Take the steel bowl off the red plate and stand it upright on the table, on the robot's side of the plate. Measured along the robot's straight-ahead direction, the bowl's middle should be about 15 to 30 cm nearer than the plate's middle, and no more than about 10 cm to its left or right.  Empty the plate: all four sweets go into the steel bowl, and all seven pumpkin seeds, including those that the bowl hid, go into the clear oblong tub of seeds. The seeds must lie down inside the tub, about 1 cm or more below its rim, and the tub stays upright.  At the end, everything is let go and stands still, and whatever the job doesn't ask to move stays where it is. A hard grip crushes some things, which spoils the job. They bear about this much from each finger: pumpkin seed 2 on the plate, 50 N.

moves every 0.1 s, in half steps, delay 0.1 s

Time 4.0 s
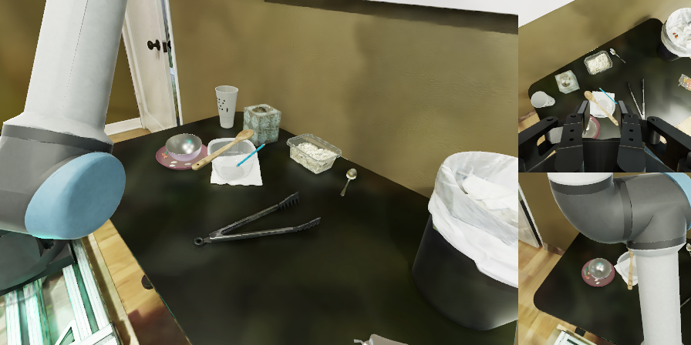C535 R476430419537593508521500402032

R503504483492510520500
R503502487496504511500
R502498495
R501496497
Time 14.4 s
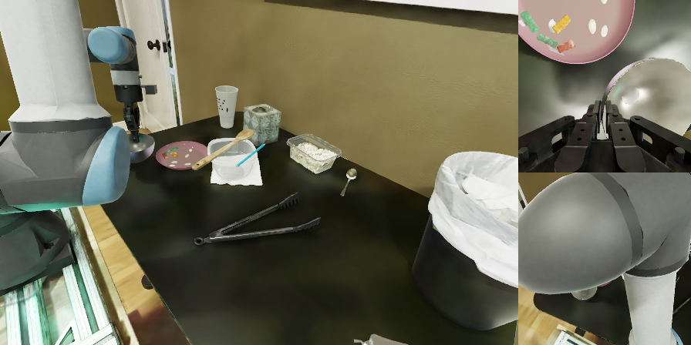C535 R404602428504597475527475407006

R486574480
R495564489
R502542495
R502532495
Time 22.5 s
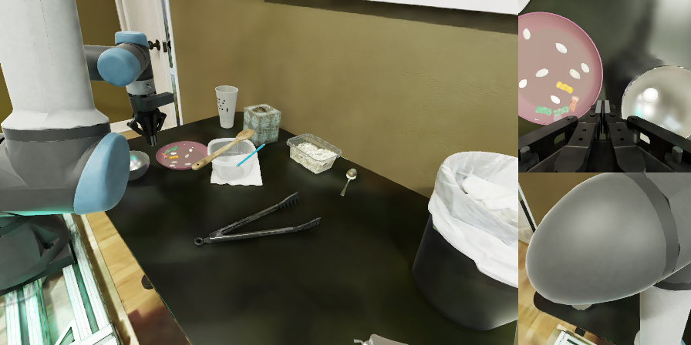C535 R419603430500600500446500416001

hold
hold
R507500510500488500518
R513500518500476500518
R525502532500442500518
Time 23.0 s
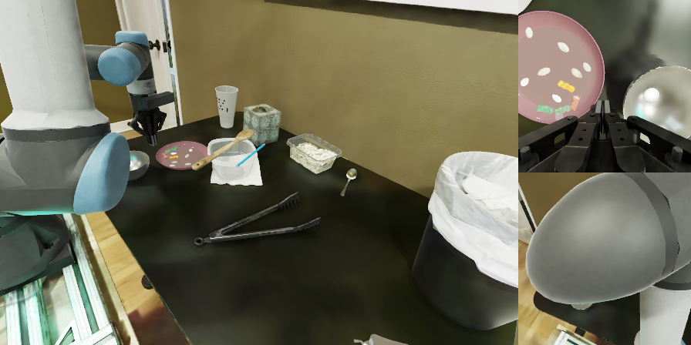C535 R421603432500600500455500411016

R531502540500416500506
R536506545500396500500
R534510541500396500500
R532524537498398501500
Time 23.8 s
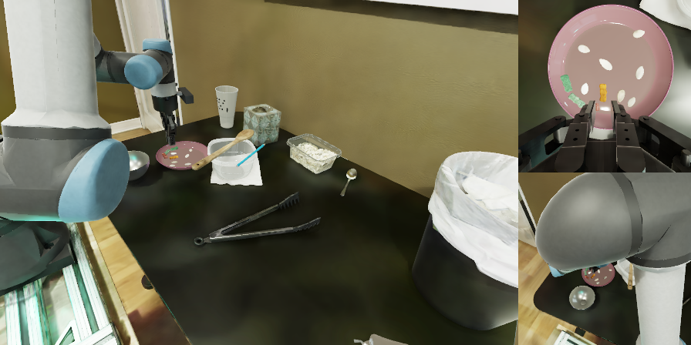C535 R430610444500600500551500414019

R501510502
hold
hold
hold
hold
R500500500
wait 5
R500512500
R503526501
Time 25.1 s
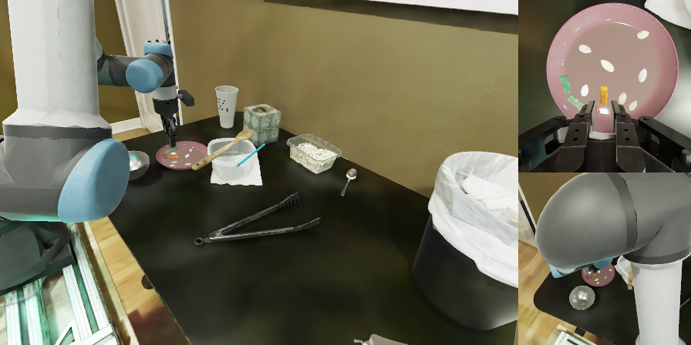C535 R430611444500600500551500414019

R503552501500502500500
R503570501
R502560499
R502542499
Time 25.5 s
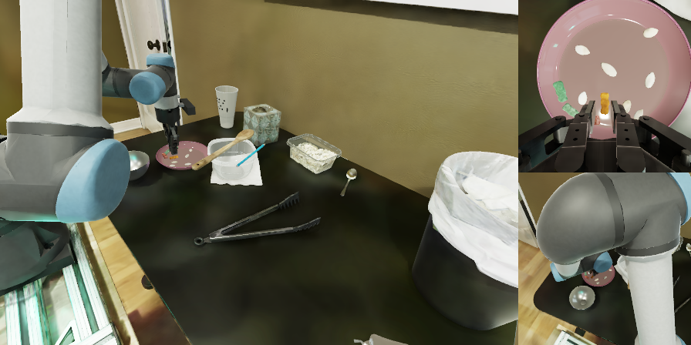C535 R430621444500600500551500414019

R501516497
R499508498
R499500498500500500481
R499500498500498500481
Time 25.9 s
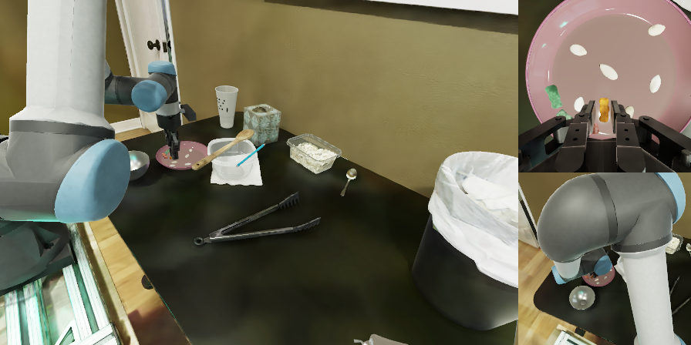C535 R431623444500600500551500414019

R500500500500498500481
R499500498500498500492
R499500498500500500491
R499500498500500500491
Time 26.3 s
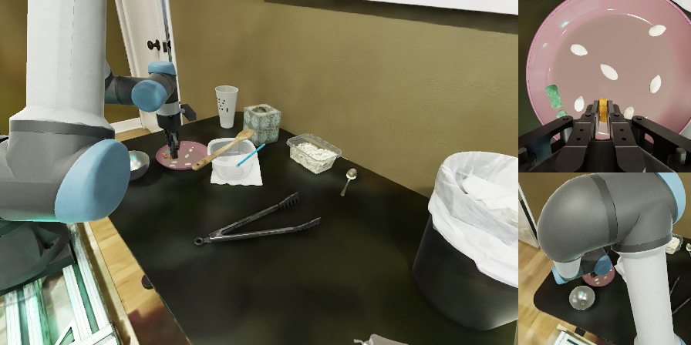C535 R431623444500600500551500414009

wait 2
R500490500
R500478500
R499446498500504500491
R496422497500510500491
R484408481500524500491
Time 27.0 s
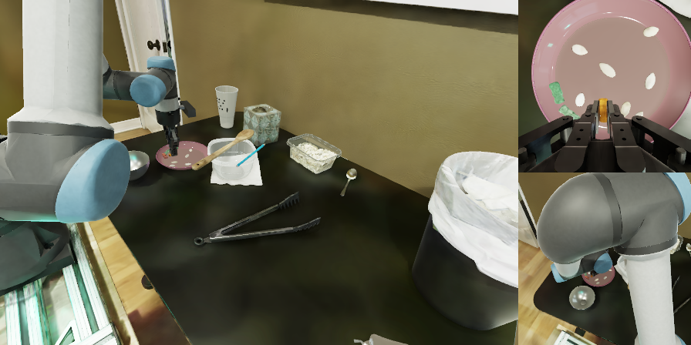C535 R430615444500600500549500413009

R471410465500534500491
R446438438502550499491
R432462418502558499491
R416490399502566499491
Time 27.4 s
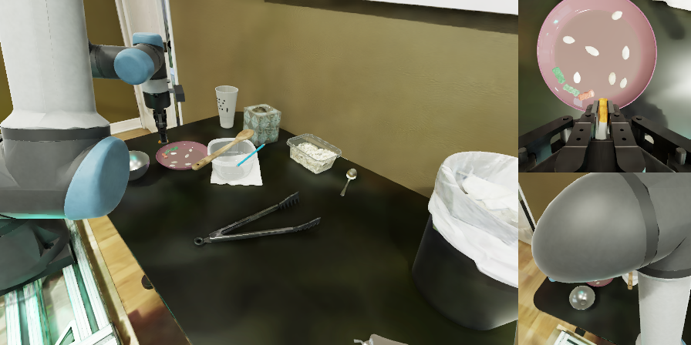C535 R420603431500600500518500402009

R413494394500566500491
R421518405500554500491
R435534421501542502491
R461560453503522501491
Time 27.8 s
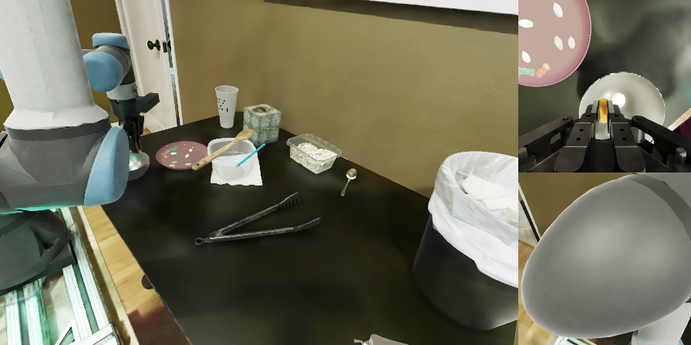C535 R408606416500600500488500401009

R478574473502512499491
R492566493
R498548496
R500520500500498500526
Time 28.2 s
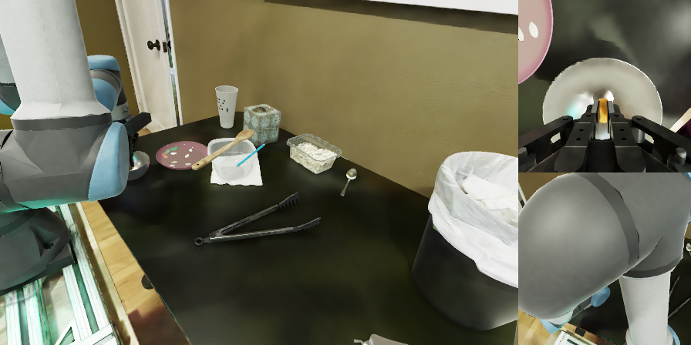C535 R405617413500600500483500401009

R502510499500496500526
R500500500500498500526
R500500500500500500515
hold
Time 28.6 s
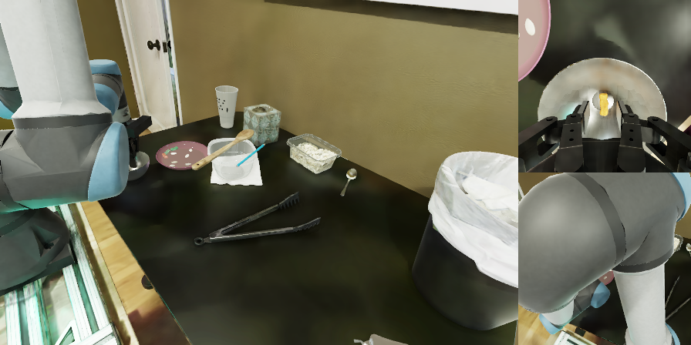C535 R405618413500600500484500401035

hold
hold
R500490500
R500480500
R503456505
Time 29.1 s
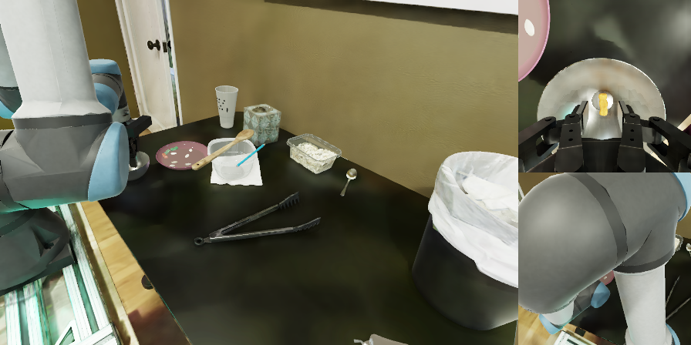C535 R405616413500600500484500401034

R503440510499504498500
R513438538498514492500
R521450563496524484500
R535472601493540472500
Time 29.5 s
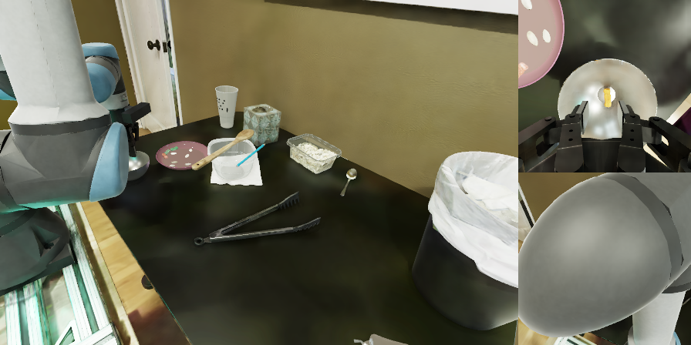C535 R407607418505600498477500403034

R543486617489552465500
R549498632483564462500
R550498631478566462500
R548500630476562465500
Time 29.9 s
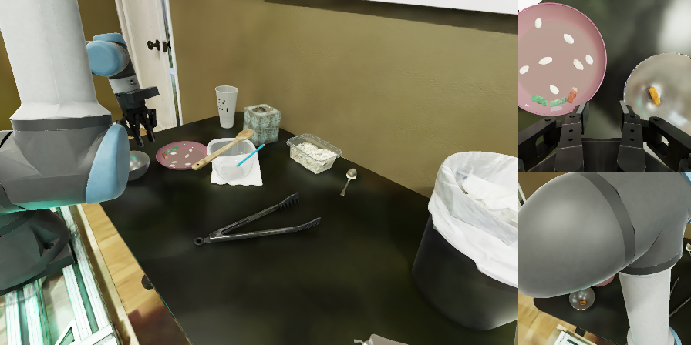C535 R415605440524596483444499417034

R548500626476554470500
R540512605484536481500
R532522587490524489500
R518530549496508496500
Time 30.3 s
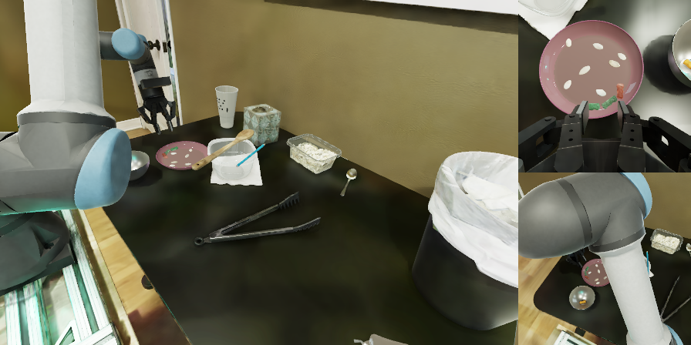C535 R422606460530589466425500434034

R511530526
R504520504
R502508504
hold
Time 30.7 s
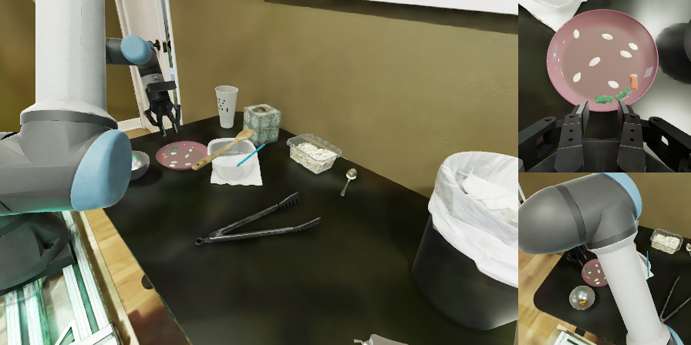C535 R423610463530588464424500435034

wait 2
R508510494
R515520486
R523544475
R526560471
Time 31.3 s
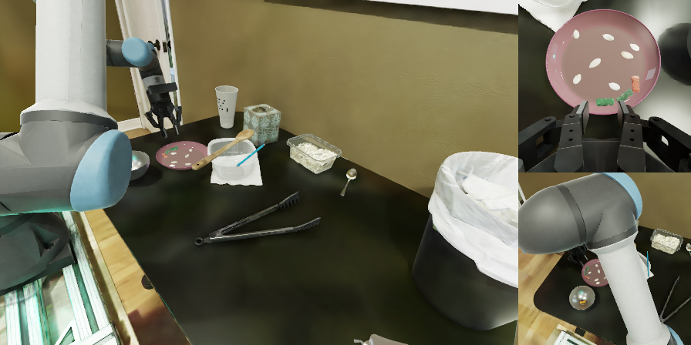C535 R425613461530588464424500435034

R520558477
R510540488
R503520496
R503510496
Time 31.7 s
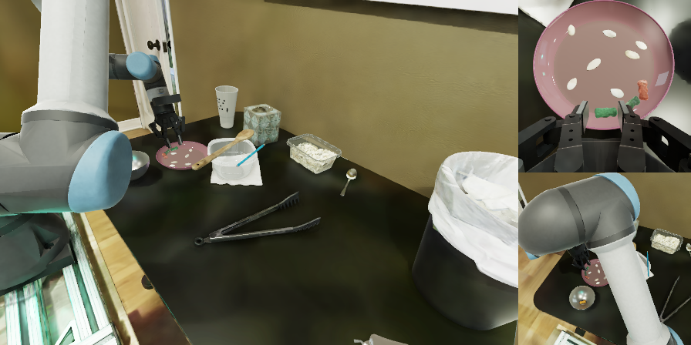C535 R428621459530588464424500435034

R501504497500500500466
R501502497500498500466
R501502497500498500466
R501502497500498500482
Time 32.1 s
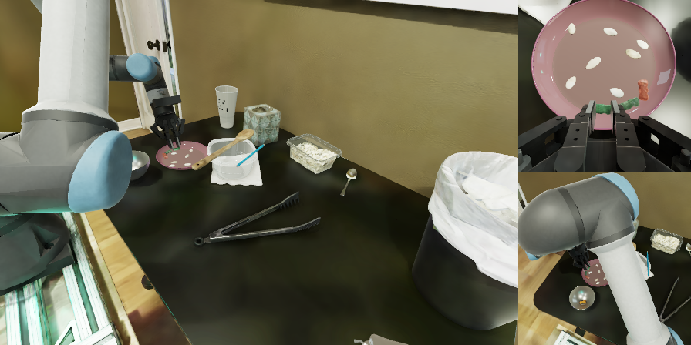C535 R428621459531588464424500435002

hold
hold
hold
hold
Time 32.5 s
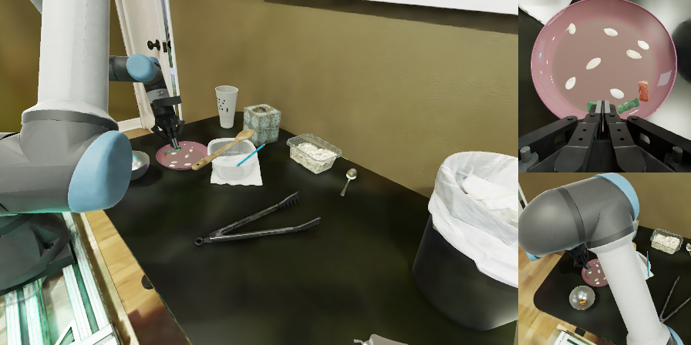C535 R428621458531588464424500435001

hold
R496488504
R492476511
R489458514503492501499
R487448518506484504499
R495454512514446511499
R501468506522414518499
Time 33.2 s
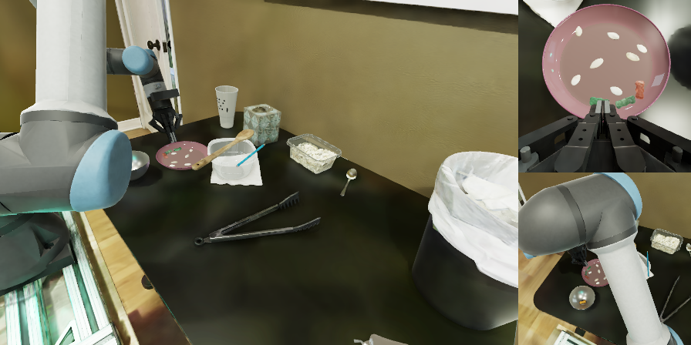C535 R426613461533591476439501421001

R510482497526392525517
R507484496523392529517
R508488494516392532517
R507490492510392533500
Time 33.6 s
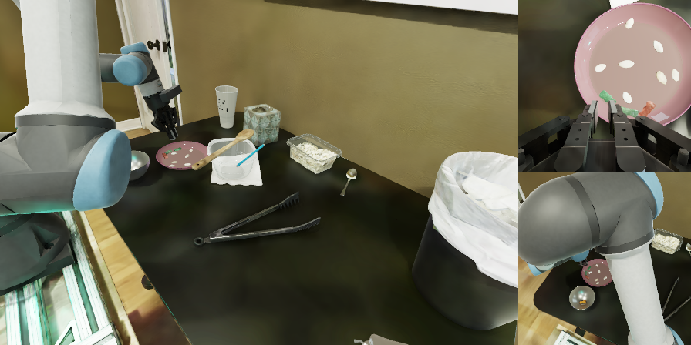C535 R427611460521598508502508400018

R511492490503392537500
R512494487498390537500
R516494483497418526500
R518496482497446517500
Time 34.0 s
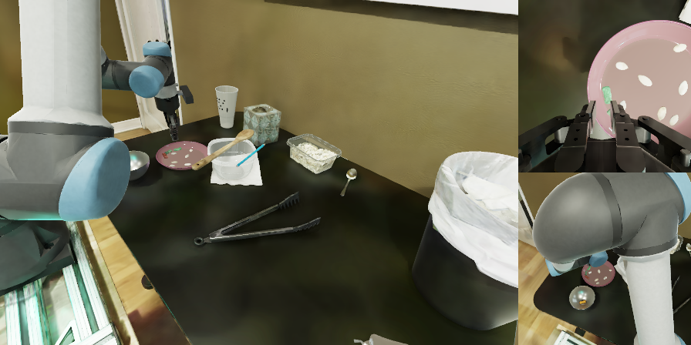C535 R429611457495599512555513417018

R512498489499480507500
R505498497500490504500
hold
hold
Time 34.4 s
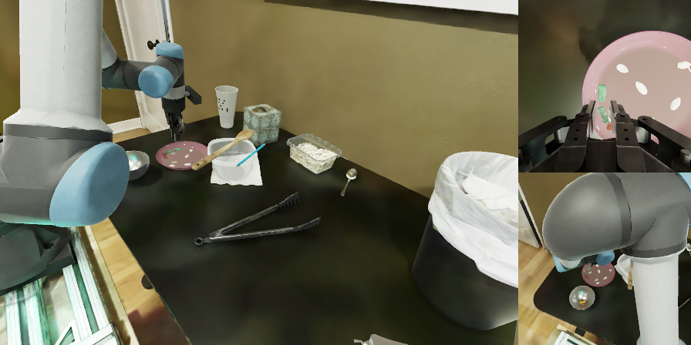C535 R430610456491599511562514423018

hold
R500510504500504500500
R497524508500506500500
R496550511500508500500
R496566513500508500500
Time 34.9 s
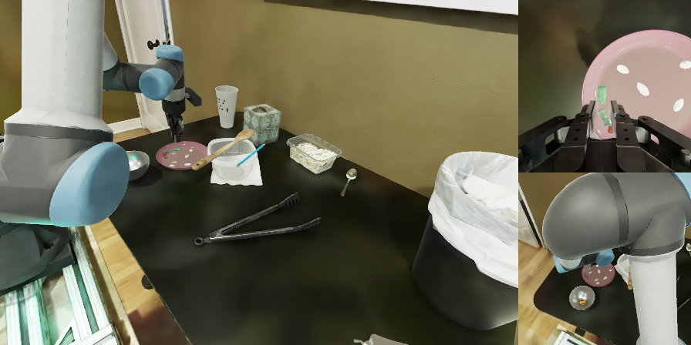C535 R430614457491599511560514421018

R496558511
R498538505
R499516503
R499508503
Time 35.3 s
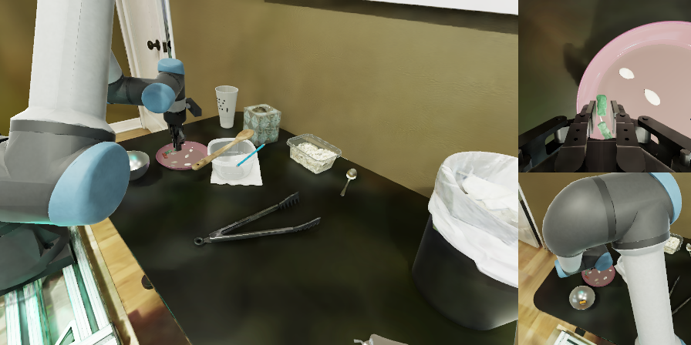C535 R430622458492599512558514420018

R502504499494500496500
R503504496489500492500
R504504496486500489500
R503502496488500490500
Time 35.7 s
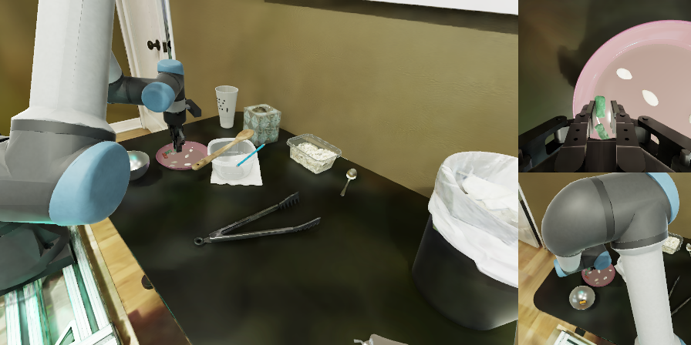C535 R430623457496600505558506419018

R502498499493500495500
hold
R501498502500498500482
R499498503500496500482
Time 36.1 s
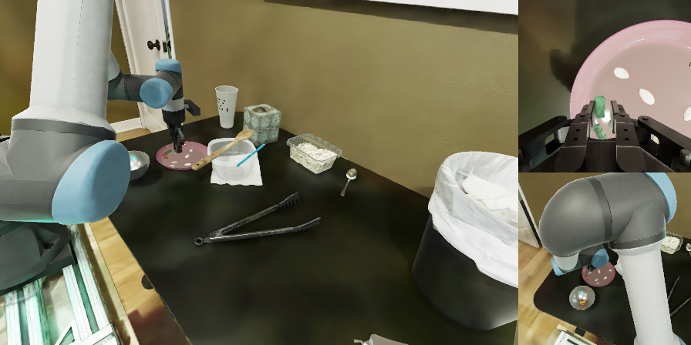C535 R431623456498600503558504419018

R499498503500496500482
R499498503500498500492
R501498502500500500491
R501498502500500500491
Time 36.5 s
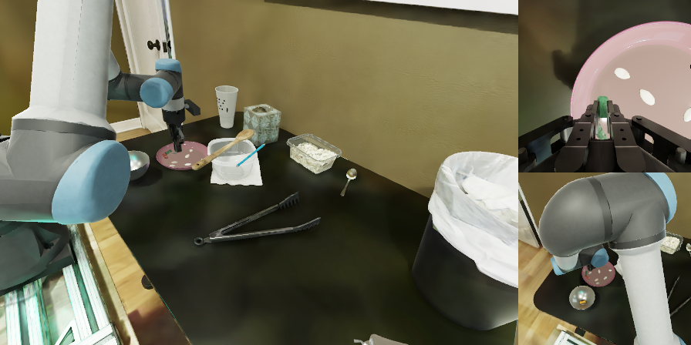C535 R431623457498600502559503420009

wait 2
R500490500
R500480500
R499450498500502500491
R498430496500506500491
R490412480500518500491
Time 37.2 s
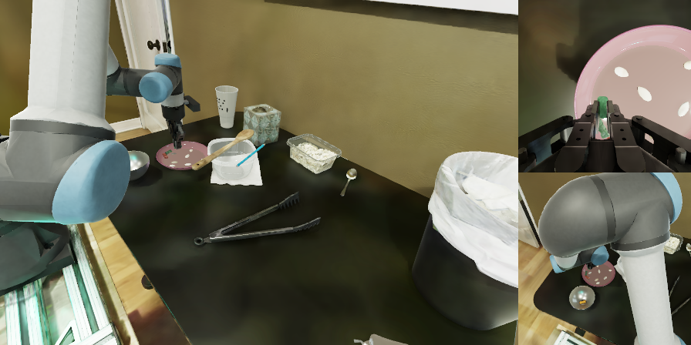C535 R430613456498600503557504418009

R480414465499526498491
R462438434499540498491
R451462415497546499491
R438488390497558499491
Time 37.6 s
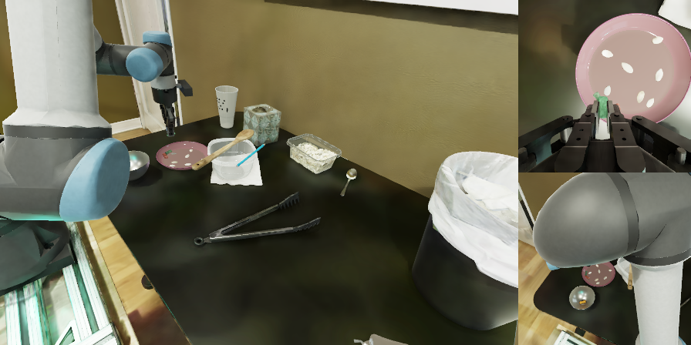C535 R425603447499600503539503408009

R432496382496562500491
R428504375497564499491
R429502377497560499491
R440518394497544499491
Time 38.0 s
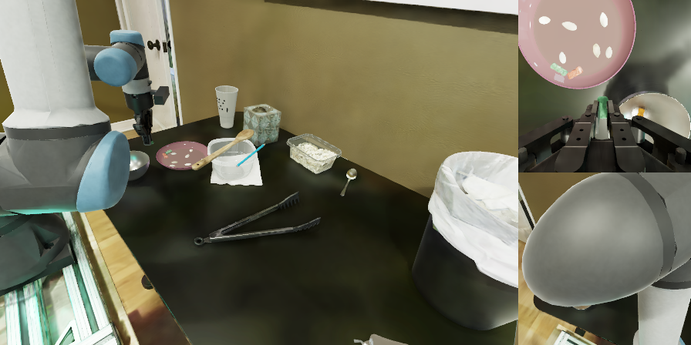C535 R412603426500600501501501400009

R451534411497532499491
R470560446498514501491
R482572464500506500491
R495564485
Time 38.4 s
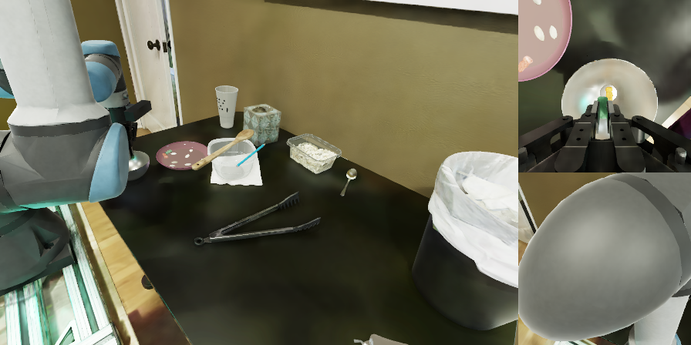C535 R405612414500600501488501401009

R496546488
R500522496497498499514
R502512495497498499510
R502504495497498499510
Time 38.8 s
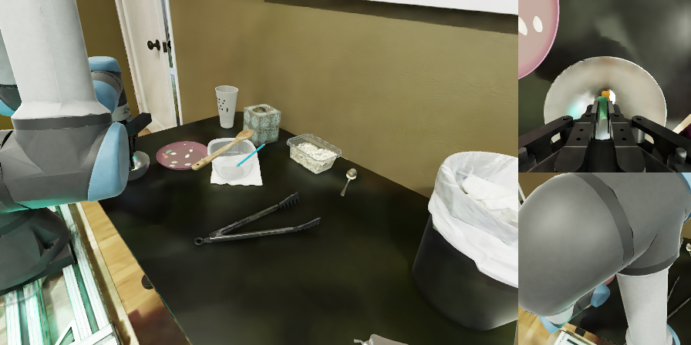C535 R405616414500600500489500401018

R500504496
R500504496
R501504497
hold
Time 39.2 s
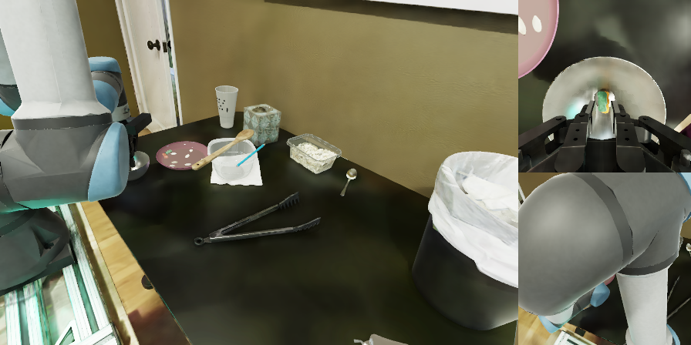C535 R405617413500600500489500401019

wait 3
R500488500
R500476500
R506452508500506500500
R512438519498512501500
R535444556495540503500
